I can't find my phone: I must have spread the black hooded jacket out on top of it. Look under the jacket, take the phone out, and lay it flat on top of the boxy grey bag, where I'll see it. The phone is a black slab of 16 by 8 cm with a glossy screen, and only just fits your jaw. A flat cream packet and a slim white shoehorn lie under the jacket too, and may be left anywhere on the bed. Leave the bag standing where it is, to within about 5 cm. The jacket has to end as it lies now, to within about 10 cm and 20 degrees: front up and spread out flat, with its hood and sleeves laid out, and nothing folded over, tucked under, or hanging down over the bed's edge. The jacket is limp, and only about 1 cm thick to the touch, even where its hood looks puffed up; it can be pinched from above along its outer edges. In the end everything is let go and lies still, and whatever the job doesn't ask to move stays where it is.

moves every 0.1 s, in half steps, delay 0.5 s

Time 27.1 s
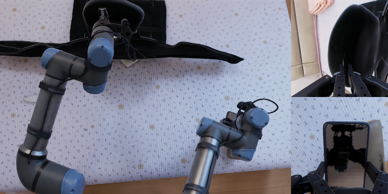C575 R609830292500600501596500470080 L467746393495564577504577436010

R504504498
hold
hold
hold
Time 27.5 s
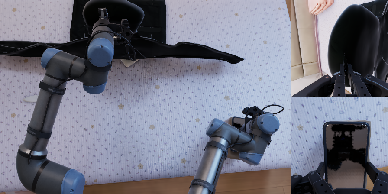C575 R618834288500600500599500486080 L467746393495564577504577436010

R500504498
R500506498
R500506498
R502506500
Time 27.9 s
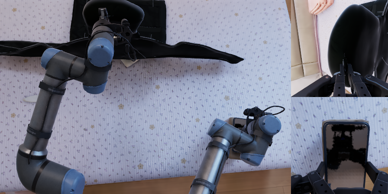C575 R619835288500600500599500487080 L467746393495564577504577436010

R502506500
R502508498
R500508498
R500508498
R500506498
R500506498
